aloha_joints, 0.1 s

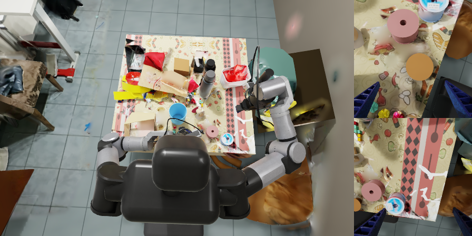R joints -50 -69 15 -90 -75 109 -78, 396 -388 217, 10 1 -99, 17 -98 0, 103. L joints -45 26 -62 -125 29 77 66, 250 -113 84, 24 -56 -80, -92 -40 0, 103. Camera 13 -11 1206, 31 0 -95, 3 -100 1
[-0.778, 0.446, -1.080, -2.177, 0.510, 1.348, 1.145, 1.00, -0.873, -1.205, 0.262, -1.563, -1.307, 1.904, -1.360, 1.00]

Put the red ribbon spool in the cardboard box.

[-0.764, 0.427, -1.101, -2.071, 0.491, 1.166, 1.227, 1.00, -0.987, -1.238, 0.409, -1.427, -1.361, 1.910, -1.414, 1.00]
